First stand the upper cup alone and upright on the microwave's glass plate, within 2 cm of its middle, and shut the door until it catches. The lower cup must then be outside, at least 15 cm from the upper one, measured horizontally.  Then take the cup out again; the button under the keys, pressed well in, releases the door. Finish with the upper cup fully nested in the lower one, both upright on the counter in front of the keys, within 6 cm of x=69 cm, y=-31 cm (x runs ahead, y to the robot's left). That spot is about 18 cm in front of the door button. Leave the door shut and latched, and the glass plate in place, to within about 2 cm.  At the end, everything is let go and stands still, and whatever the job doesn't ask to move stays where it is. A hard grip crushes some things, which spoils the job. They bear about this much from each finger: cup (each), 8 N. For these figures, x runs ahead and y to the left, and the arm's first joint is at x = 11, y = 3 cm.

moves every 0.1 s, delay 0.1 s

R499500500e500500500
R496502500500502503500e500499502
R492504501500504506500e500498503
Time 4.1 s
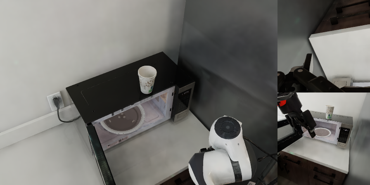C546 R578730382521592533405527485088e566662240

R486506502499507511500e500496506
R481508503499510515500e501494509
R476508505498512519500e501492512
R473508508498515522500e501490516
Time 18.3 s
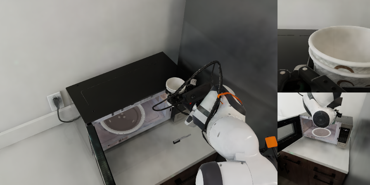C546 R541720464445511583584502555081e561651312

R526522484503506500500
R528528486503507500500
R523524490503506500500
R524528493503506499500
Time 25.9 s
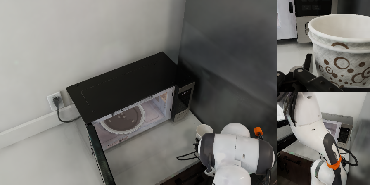C546 R586797451471509595596500530089e573680352

R507474464498496493500
R503464473497494490500
R499460479495491486500
R498459483492488482500
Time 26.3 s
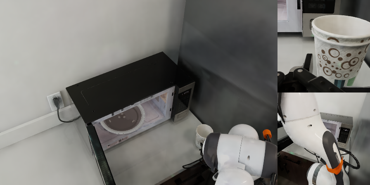C546 R589793442465513593593493536089e575675347

R498457485491487480500
R497461487492487479500
R496467488492487479500
R496475490492487480492
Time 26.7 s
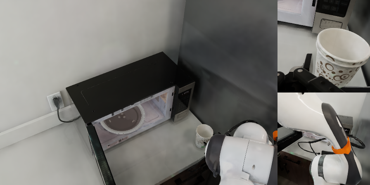C546 R590783439455527585583479551089e573665337

R497481493491487480492
R499485496491487480488
R500487498491487480495
R500488500492488480490
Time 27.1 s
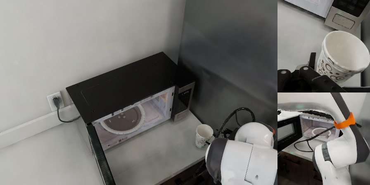C546 R589778437449543574567467566077e571660330

R501488501492488480495
R501489501492488480488
R501490502492488480493
R501490503492488480488
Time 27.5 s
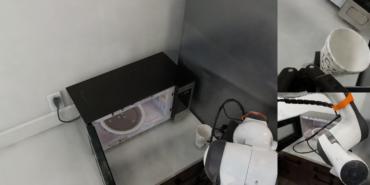C546 R589777437448560561547460579066e569658327

R501491503492488480494
R501491504493488480489
R501491504493488481494
R502491504494488481489
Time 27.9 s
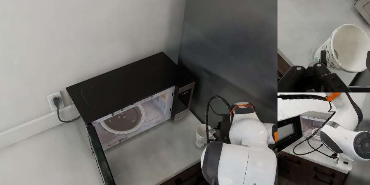C546 R589776437453575547525460588053e566657327

R502491505494489480494
R502491505494489480489
R500491506494488480494
R500491507495488480490
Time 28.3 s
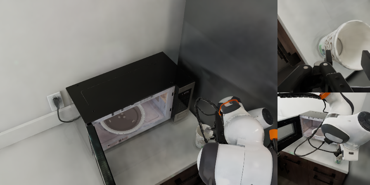C546 R590776437463586534502464593041e564657327

R500491507495488480495
R500493508495488480492
R500494509495487481495
R499497512496489483500
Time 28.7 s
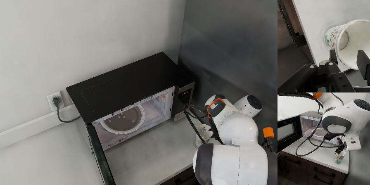C546 R590774437479595521477474594029e561657327

R499500514497490484500
R499503515497491485500
R500502514499495489500
R501501513500498493500
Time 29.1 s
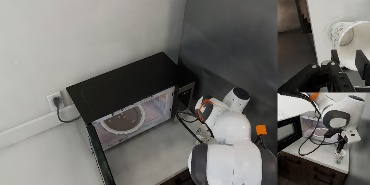C546 R589775438489598515464482592028e559658328

R502499510501501496500
R502497509502502497500
R501496508502502498500
R499495508502502498500
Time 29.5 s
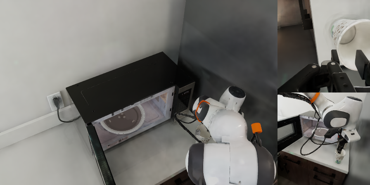C546 R590776439492599514462484591028e557659330

R498496507
R498498505
R500500502
hold
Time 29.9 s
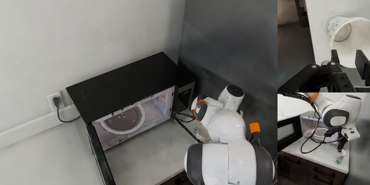C546 R589775441494599515463484592028e557659330

R502501499
hold
hold
hold
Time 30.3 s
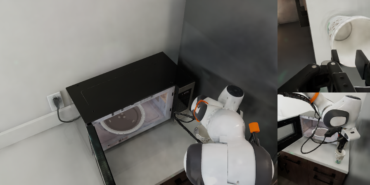C546 R590775441494599515464484592028e556659330

hold
R500508499
R500516498
R500521498
R499523498
R498521498
R497514499502499503500
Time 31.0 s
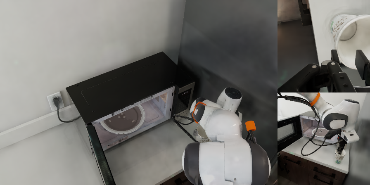C546 R591780441496599514464486592028e556660332

R497511499502499503500
R496510499502499504500
R496510498502499504500
R496511498502499503500
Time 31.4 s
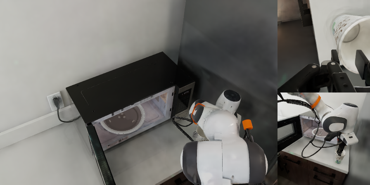C546 R591783441496599514464486592028e555662334

R496512498502499503500
R496510499502499503500
R496507499501498503500
R496504499501498503500
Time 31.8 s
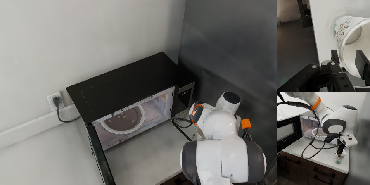C546 R591785441496599514464485592028e555662335

R496502499502499503500
R496501499502499503500
R496501499502499503500
R497501499501499503500
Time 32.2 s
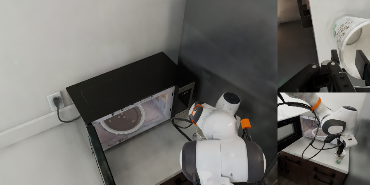C546 R591786441496599515463485592028e555663336

R498501498
R498500498
R498499498
R498499499
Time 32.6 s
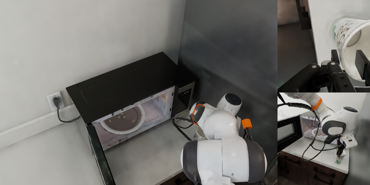C546 R590786441494599515463484591028e555663336

R498498499
R499498499
R499498499
R499498499
R499498499
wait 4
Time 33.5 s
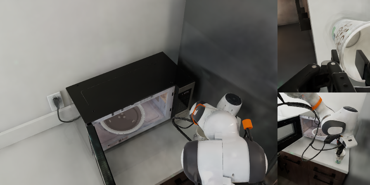C546 R590786440493599515463483591028e556662335

hold
hold
R500500500500500500475
R500500500500500500475
R500500500500500500477
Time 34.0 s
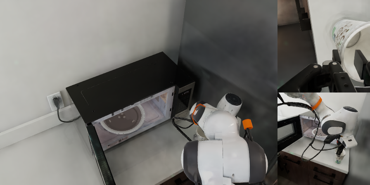C546 R590786440493599515463483591020e556662335

R500500500500500500488
hold
hold
hold
